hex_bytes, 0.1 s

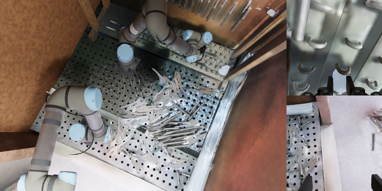R -211 1032 -373, 42 88 -23, -48 0 -88, 87. L 347 1483 657, -32 95 2, -9 -1 -100, 23. Camera 1586, 0 98 19, 100 0 0

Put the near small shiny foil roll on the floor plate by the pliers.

80080080080080080000B7CC8047CD7F980A7FBFFD
